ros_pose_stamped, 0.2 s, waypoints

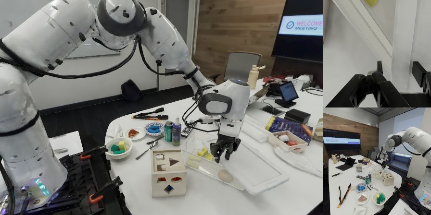R 643 -184 136, -2 0 -100, 99 -16 -2, 50. Camera 138 -520 655, 46 77 -45, 86 -51 0
pose: {position: {x: 0.6432, y: -0.1843, z: 0.1362}, orientation: {x: -0.763, y: -0.646, z: 0.006, w: 0.008}}
gripper: {position: 0.0497}

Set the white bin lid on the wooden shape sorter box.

pose: {position: {x: 0.6517, y: -0.1882, z: 0.1282}, orientation: {x: -0.765, y: -0.644, z: 0.000, w: 0.002}}
gripper: {position: 0.0501}
